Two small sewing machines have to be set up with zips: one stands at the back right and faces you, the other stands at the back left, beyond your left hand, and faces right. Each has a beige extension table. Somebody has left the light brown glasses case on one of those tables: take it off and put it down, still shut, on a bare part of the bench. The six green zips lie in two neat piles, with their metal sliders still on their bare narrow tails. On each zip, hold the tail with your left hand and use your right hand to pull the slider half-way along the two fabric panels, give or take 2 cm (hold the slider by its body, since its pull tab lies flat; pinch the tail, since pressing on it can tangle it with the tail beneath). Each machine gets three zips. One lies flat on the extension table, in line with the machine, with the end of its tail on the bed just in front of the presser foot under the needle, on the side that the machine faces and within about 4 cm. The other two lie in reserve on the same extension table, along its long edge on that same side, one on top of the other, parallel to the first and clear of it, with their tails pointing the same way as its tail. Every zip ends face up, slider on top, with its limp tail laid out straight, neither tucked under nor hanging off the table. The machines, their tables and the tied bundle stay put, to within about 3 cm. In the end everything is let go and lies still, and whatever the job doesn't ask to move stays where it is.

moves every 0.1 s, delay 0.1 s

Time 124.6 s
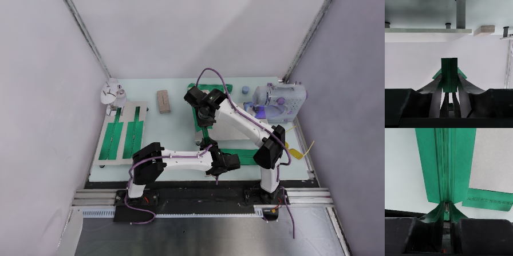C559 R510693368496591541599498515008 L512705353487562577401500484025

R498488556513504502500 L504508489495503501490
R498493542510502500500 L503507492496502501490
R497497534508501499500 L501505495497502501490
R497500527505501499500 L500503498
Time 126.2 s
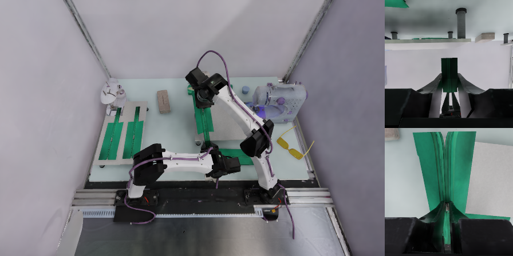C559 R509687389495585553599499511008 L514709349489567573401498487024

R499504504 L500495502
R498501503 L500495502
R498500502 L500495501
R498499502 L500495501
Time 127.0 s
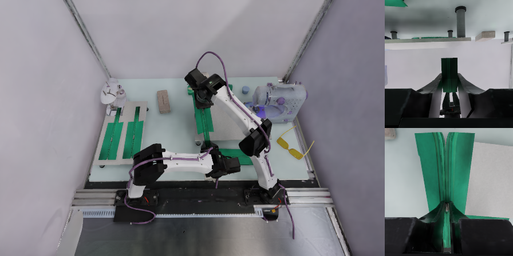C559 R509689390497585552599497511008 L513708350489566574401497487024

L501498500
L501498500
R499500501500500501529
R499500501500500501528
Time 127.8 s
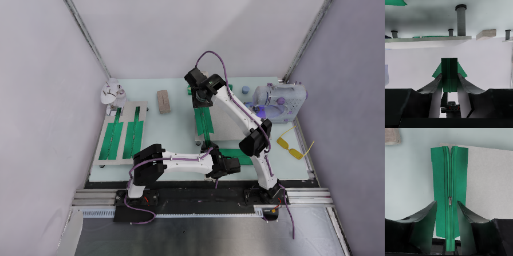C559 R508688392495584554599499511035 L514708350489565575401497488024

R503502494497500499500
R503502495497500499500
R503502496
R505495490499499500500
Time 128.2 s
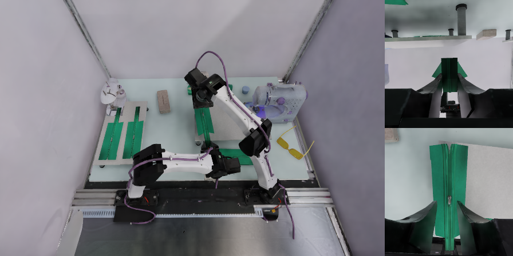C559 R509689391496585553599498511035 L514708349489565575401497489024

R508488484500497500500
R517487473502495501500
R524481465505493503500
R525475465508492505500
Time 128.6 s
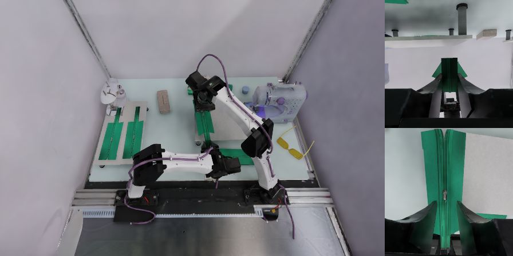C559 R513692386499588548599494513035 L514707350490565575401497488024

R520472471511491508500 L496501498499496496490
R517480476511490508500 L492501496499494492490
R515493479508490506500 L485499493499489487490
R511496483507491505500 L478498491500486483490
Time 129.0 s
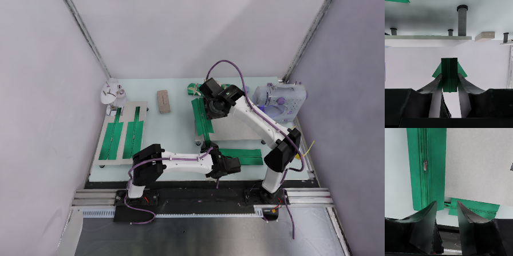C559 R523687374493586551598497519035 L514707349490566574401503485024

R504494491507493505500 L472500490500483482490
R501493496507495505500 L468504490499482482490
R498493500506496504500 L468505491499481482490
R497493502505497503500 L467505492499480482490
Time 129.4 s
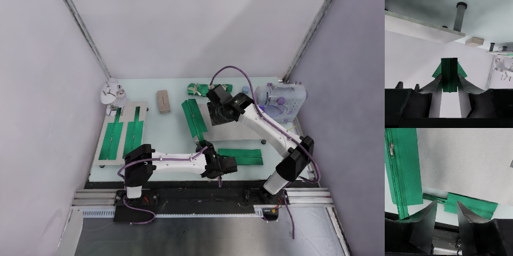C559 R526688369488584552597498525035 L508703347494567574407524471024

R496492503504498503500 L467502494499480483490
R497493503504499503500 L466501495499479483490
R497493502504499503500 L463499498499479484490
R497493502504499503500 L461499500499478485490
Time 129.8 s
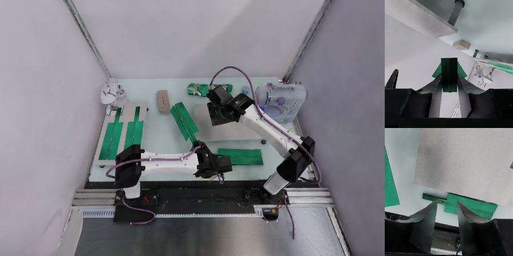C559 R526688369487584553597498526035 L502700345496568573421543456024

R498494502503499503500 L460497503499477485490
R499495501503499502500 L460496505499477486490
R499497500 L460494507499478486490
L460492508499478486490
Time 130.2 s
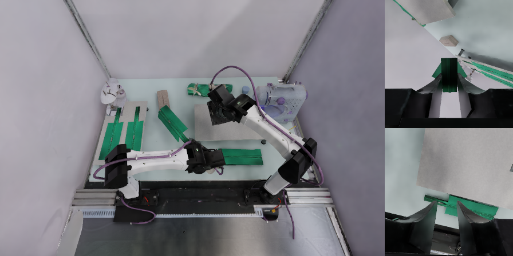C559 R525686370485582556596500527035 L493695346496569572442557442024

L460489510499479486490
L461487512498479486490
L463485515498480486490
L466481518498480485490
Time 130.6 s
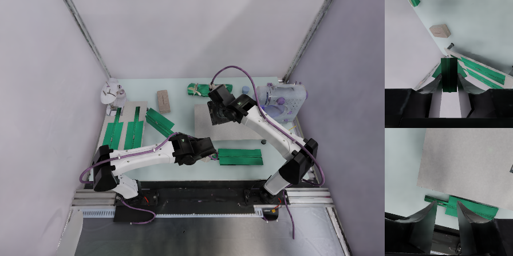C559 R525686370484581556596500527035 L482688350494570572467566433024

L478486513498486489490
L482483515498487488490
L482483516498488488490
L484486515497490490490
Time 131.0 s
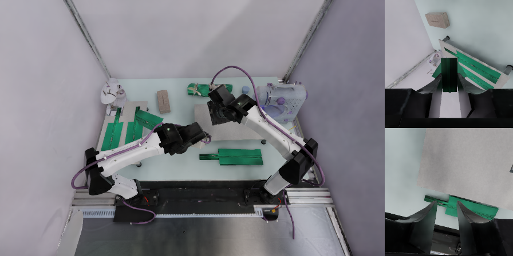C559 R525686370484581556596500527035 L474681355493571570489570429024

L481481518498489488490
L482479519498489487490
L486483517498491488490
L483482518499489487490
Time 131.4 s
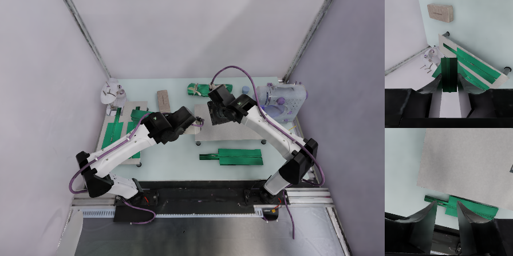C559 R525686370484581556596500527035 L467673361494571570508570429024

L482482517498488486490
L486488514498490489490
L484486515498488487490
L484489513497487486490
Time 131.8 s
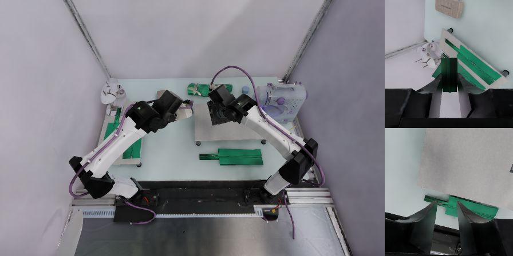C559 R525686370484581556596500527035 L461665366495571571527569433024

L479487514497484483490
L476486514498482482490
L478493511497482482490
L479497509495482482490
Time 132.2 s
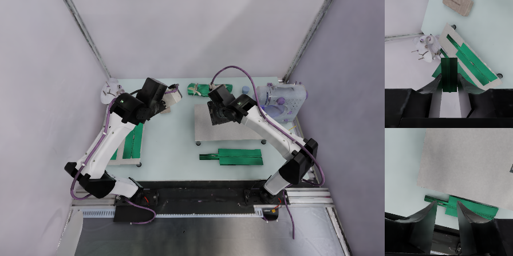C559 R525686370484581556596500527035 L452657368495570572550564441024

L480500507495482482490
L480500506496482481490
L480503502496482480490
L480503501496482480490
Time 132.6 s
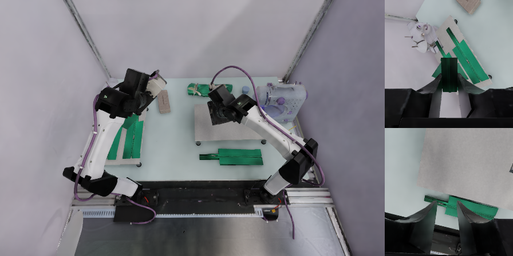C559 R525686370485581556596500527035 L442653369493571570571553453024

L480503498497482479490
L481501496499482479490
L481503494499482478490
L480502492500482478490
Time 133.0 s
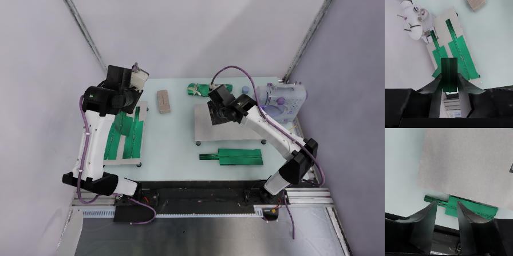C559 R525686370485581556596500527035 L433652367492573568587538470024

L481503492500483478490
L484505493500485479490
L491507496500490482490
L495509498499493484490
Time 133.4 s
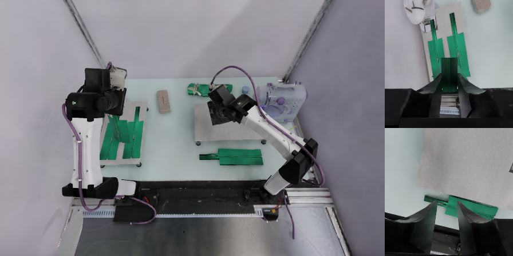C559 R525686370485581556596500527035 L425651362491573568597522490024

L497512501498495487490
L497514503497496488490
L498514504497497490490
L498514504497497491490
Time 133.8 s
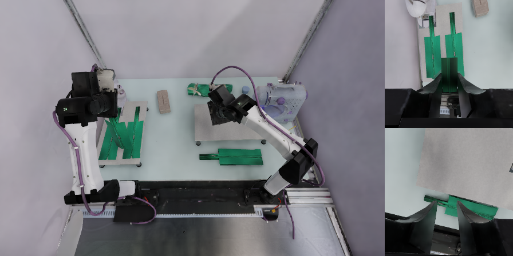C559 R526686370485581556596500527035 L422650359493572569599511498024

L498513504497498491490
L497512504498498491490
L498512505498498492490
L500512506497499493490
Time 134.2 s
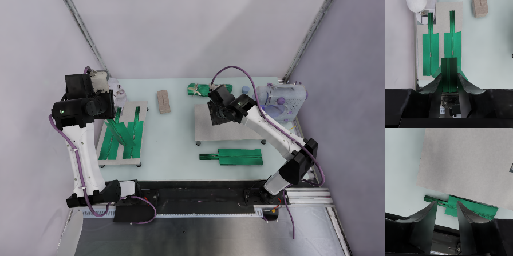C559 R526686370485581556596500527035 L420651358494572569600505503024

L502511508497501495490
L502511509497501496490
L502511509497501497490
L502510510498501497490
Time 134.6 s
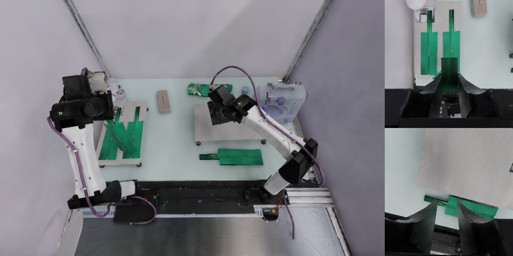C559 R526686370485581556596500527035 L419651357495572569600502505024

L501510510498501497490
L501509509498501497490
L500506509
L500502508
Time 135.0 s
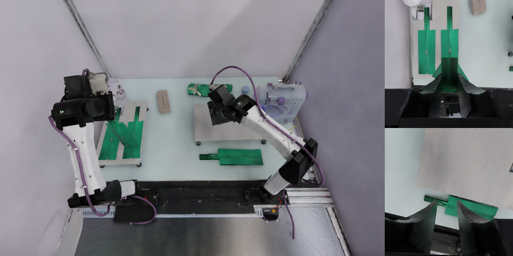C559 R526686370485582556596500527035 L420654357497574567600500504024

L500500506
L499498503
L499498501
hold
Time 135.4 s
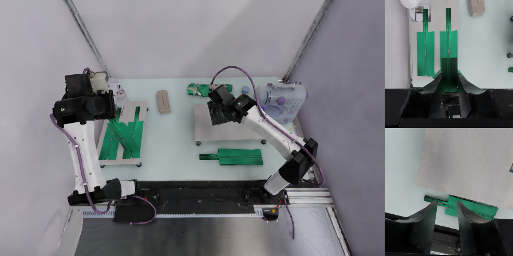C559 R526686370485582556596500527035 L420654359498574567600499504024

hold
hold
hold
hold
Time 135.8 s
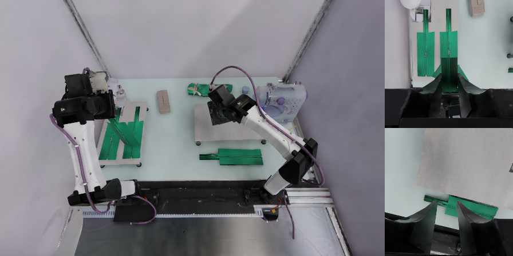C559 R526686370485582556596500527035 L420654359498574568600499504024

hold
hold
hold
hold
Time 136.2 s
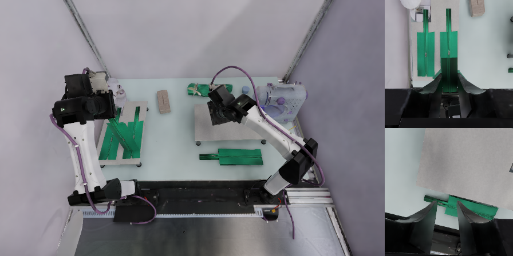C559 R526686370485582556596500527035 L420654359498574568600499504024

hold
hold
hold
hold
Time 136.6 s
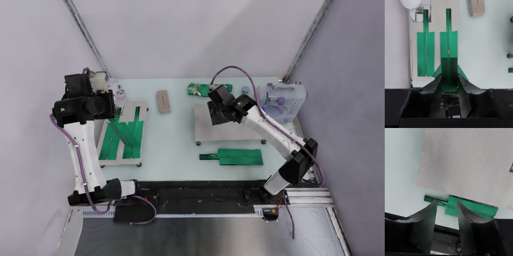C559 R526686370485582556596500527035 L420654359498574568600499504024

hold
hold
hold
hold
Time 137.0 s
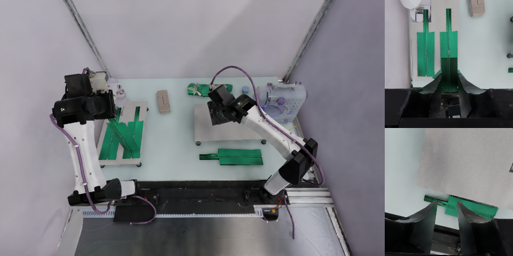C559 R526686370485582556596500527035 L420654359498574568600499504024

R499502498498496500480 L500505500
R499504496496492499480 L500510501
R497508491493485498485 L500515510501501501490
R495511487490478497500 L500516519
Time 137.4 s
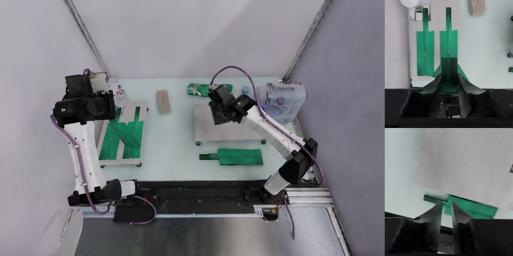C559 R525687369484582555596499529016 L420656359498574567600499504024

R494513484489474496500 L499514535505500501490
R494513483489472496500 L499513546508500501490
R494508486492477498500 L499510540507500501490
R494505487493479498500 L499511543508500501490
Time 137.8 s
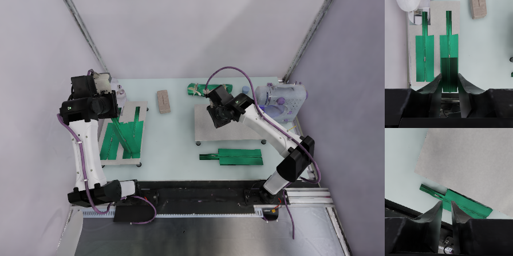C559 R525691366479588543588498547016 L419660366498572569600499503024

R494504487493480498500 L499517542506499501490
R494505487493480498500 L499520543505499500490
R494505487493479497500 L499526545504499500490
R493502487494478498500 L499531544503499500490
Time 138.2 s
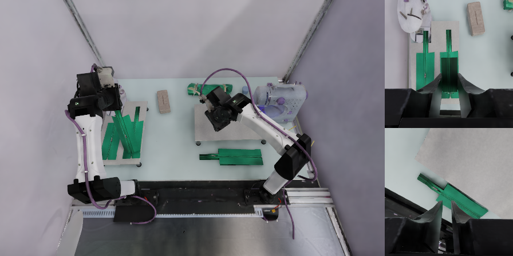C559 R525695363477592533579498561016 L419662378499565576600500502024

R492500487495479498500 L500532540503499500490
R492499488495479498500 L500528542506499500490
R491499487495478498500 L500523544510499501490
R490499486495478499500 L501521542511499501490
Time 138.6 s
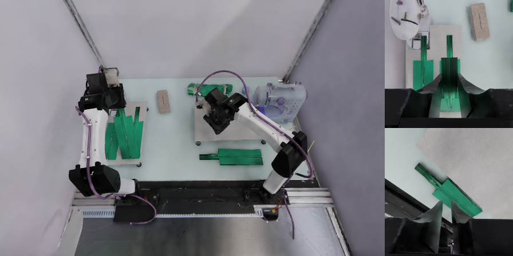C559 R525698360478595524569497573016 L418673388498566575600499503024

R489501484495477498500 L501524542511499501490
R490501484495477498500 L501527542512499500490
R490500485495479498500 L501525539511498500490
R490501485495478497500 L501528537512498500490
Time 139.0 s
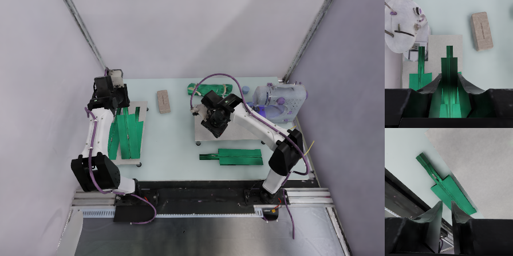C559 R524701357480597515554498584016 L418682397499561579600500502024

R490502485495478497500 L501528537512499500490
R491502485496479497500 L501527534513499501490
R491503484496479497500 L502530532512499501490
R492503483496479496500 L502531530513499501490
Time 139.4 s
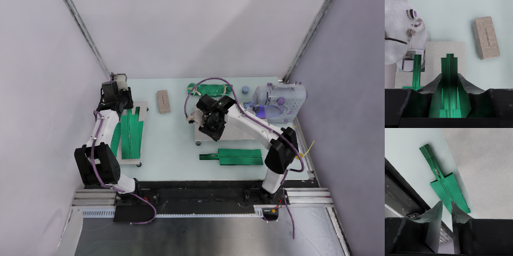C559 R523704354485598508539498592016 L417694405498557582600500503024

R493504484496480496500 L502528527513499500490
R494509481496477494500 L502530524513499500490
R495513480496475493500 L502530523514499500490
R497525479497477493500 L503528520512499500490
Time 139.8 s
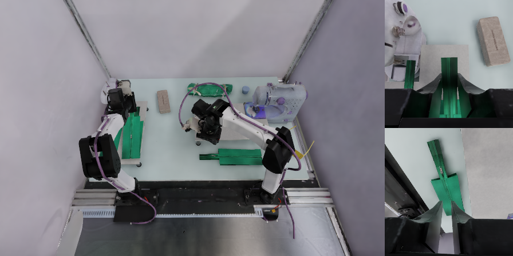C559 R521706350488599504521499598016 L417706410498552585600500503024

R499537478497480492500 L503526517510499500490
R500537484497485494500 L503516514509499500490
R496533492499490498500 L503510511508499500490
R493528498501494502500 L503507509507499500490
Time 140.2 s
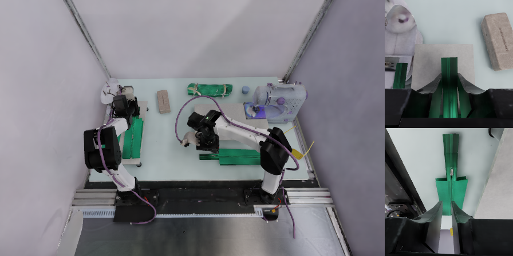C559 R522716344498600498504502600016 L417717413497548588600500503024

R493526499501497503500 L504507507505499500490
R493523498500497503500 L504508504504500500490
R492518499500497503500 L504507502
R492515498500497503500 L504504501
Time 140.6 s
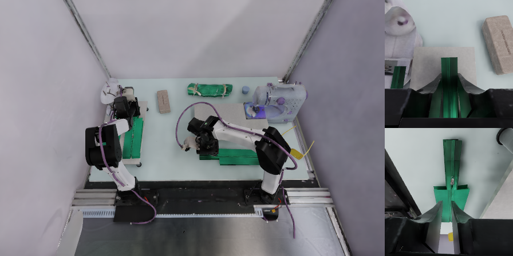C559 R523724344498600499502501600016 L417718415497545589600500503024

R494513497500498502500 L504503501
R494511497499498502500 L505503501
R495511497 L505504500
R496508496 L505504500
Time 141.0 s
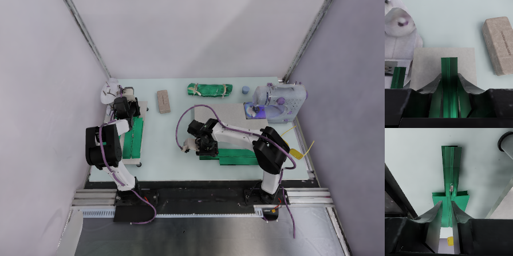C559 R522728344497600500501500600016 L416718415497543590600500503024

R497508496 L504504500
R497508495 L503502500
R496506496
R497505495
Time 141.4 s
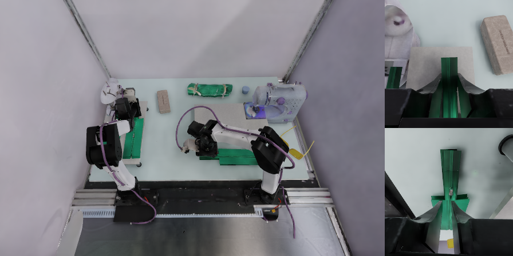C559 R522730344496600500501500600016 L418719415498543590600500502024

R497502495
R497501495
R498501495
R498501495
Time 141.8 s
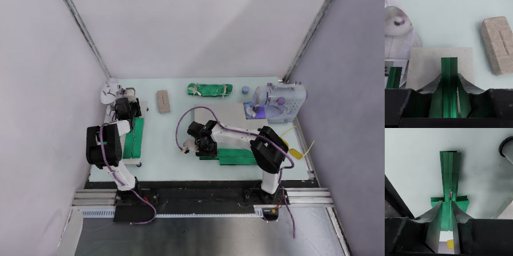C559 R521731344496600500501500600016 L418719416497543590600500503024

R498501495
R499501496
R499500496
R500500497
R500500498
hold
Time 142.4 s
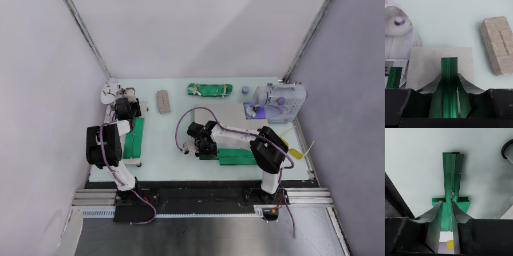C559 R521731343496600500500500600016 L418719416497543590600500503024

hold
hold
hold
L500500500499500500515
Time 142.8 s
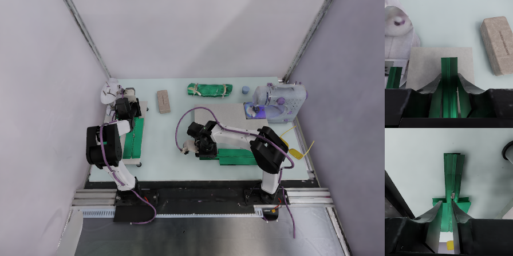C559 R521731343496600499500501600016 L418719416497543590600500503024

L500500500499500500515
L500500500500500500514
hold
hold
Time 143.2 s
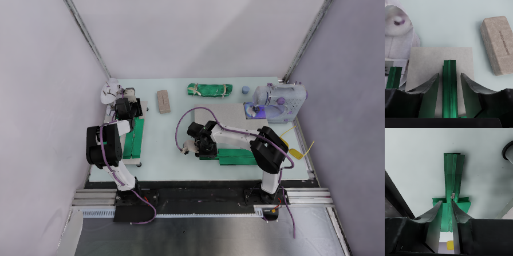C559 R521731343496600499500501600016 L418719415497543590600500503038

hold
hold
hold
hold
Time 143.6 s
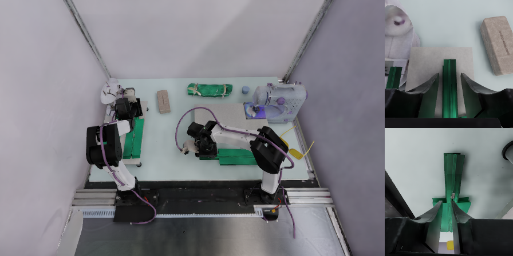C559 R521731343496600499500501600016 L418719415497543590600500503039

L499493492499500500500
L498485484
L495475469495501500500
L492464457494502500500
L486461449491503500515
